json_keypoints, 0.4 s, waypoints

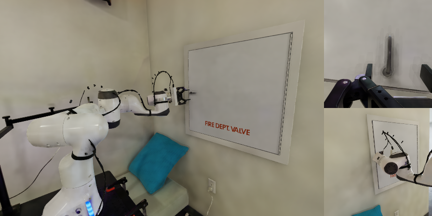R 897 280 354, 94 -34 6, 2 -10 -99, 73. Camera -68 -633 526, 59 78 -20, 79 -61 -5
{"arm": {"points": [784.5, 320.7, 347.3, 895.8, 284.4, 400.7, 898.1, 274.7, 308.1]}}

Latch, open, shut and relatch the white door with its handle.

{"arm": {"points": [739.2, 326.7, 362.9, 850.9, 285.8, 418.2, 851.0, 280.4, 312.2]}}
